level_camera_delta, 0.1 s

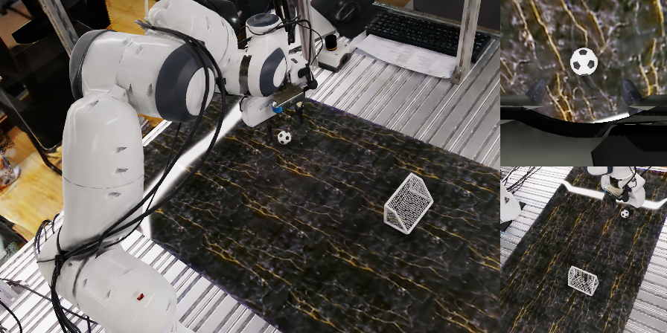R -88 932 943, 0 100 -1, 86 1 51, 80. Camera 1001, -14 74 66, 98 19 0

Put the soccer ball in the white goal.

R502499505500498499500
